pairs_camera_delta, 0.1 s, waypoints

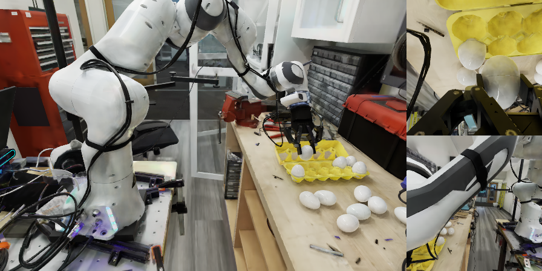R 368 58 780, 3 96 -27, 100 -4 -2, 44. Camera 497, 2 -90 -44

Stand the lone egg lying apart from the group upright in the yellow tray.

position x=+15 y=+15 z=+24 rotation rx=-10.3 ry=-6.7 rz=+0.0 grip=-14
